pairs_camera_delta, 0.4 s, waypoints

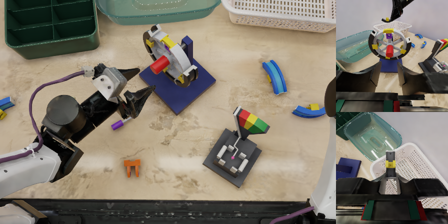R 245 -338 819, -67 -34 66, 62 -75 25, 30. L -56 -71 758, 73 -64 23, 68 69 -25, 49. Camera 848, -1 -33 -94

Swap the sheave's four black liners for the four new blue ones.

R: position x=+25 y=-15 z=+48 rotation rx=+1.1 ry=-1.5 rz=-2.5 grip=-14 | L: position x=+0 y=+0 z=+0 rotation rx=+0.1 ry=-0.1 rz=+0.2 grip=+1
